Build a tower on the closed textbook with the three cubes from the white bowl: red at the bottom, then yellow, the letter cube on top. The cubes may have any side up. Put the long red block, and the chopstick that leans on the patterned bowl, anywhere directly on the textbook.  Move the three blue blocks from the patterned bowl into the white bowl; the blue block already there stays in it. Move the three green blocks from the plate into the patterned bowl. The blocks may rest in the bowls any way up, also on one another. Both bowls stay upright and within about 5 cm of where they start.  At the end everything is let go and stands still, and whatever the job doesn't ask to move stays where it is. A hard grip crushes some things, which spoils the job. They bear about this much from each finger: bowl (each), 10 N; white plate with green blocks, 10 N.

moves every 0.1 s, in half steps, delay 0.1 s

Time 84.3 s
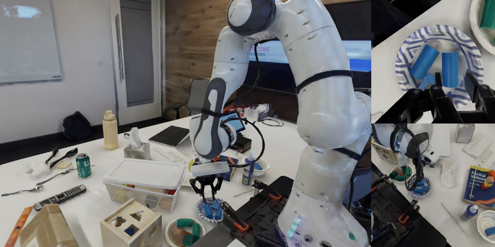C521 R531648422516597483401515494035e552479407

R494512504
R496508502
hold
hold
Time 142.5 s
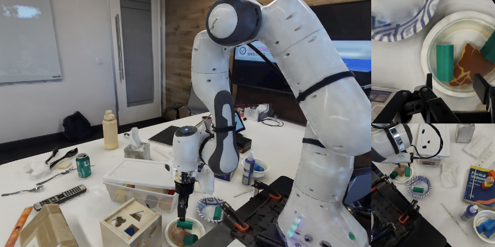C521 R504650404501600504485504401055e534484393

hold
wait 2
R494518504
R491538509
R491558509
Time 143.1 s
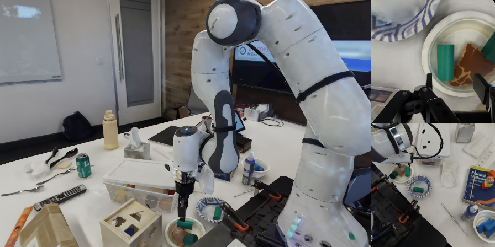C521 R504651405501600504486504401055e533485393

R492574505498500500500
R496572498
R498564498
R500544498
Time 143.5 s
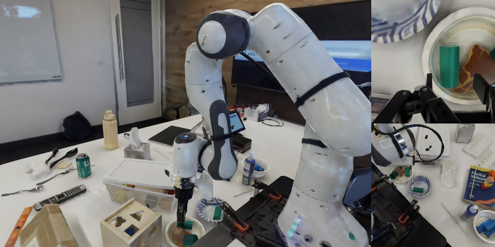C521 R504658405500600503486503401055e528492392

R502526498
R500514500
R500508500
R498504500
